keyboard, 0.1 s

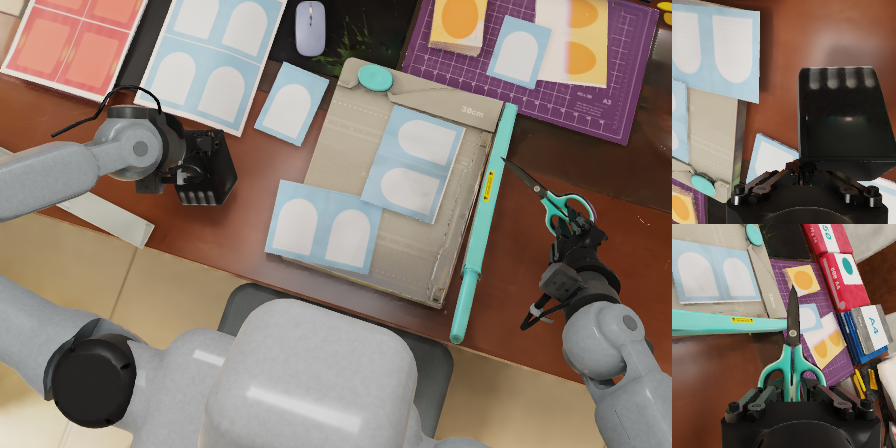R 359 1320 315, 6 71 70, 49 -63 60, 22. L -204 1443 470, 34 90 27, -94 33 10, 4. Camera 1589, 0 97 22, 100 0 0

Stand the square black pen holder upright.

R> a10 r3 w9 i1 q3 l3 x22 L> d3 f1 s4 i3 e2 x4
